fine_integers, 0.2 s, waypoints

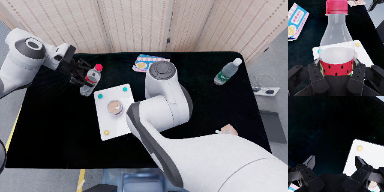R 467 -32 190, 0 0 -100, -57 82 0, 85. L 589 277 204, -11 -72 -68, -98 -3 19, 56. Camera 245 -6 859, 39 4 -92, 8 -100 -1
46728,-3160,18967,-9416,29945,-3,8484,58888,27684,20445,17875,-15941,5662,5643

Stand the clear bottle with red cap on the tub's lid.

46731,-3159,18954,-9416,29946,-3,8500,55540,24949,23665,15606,-15557,7580,1654
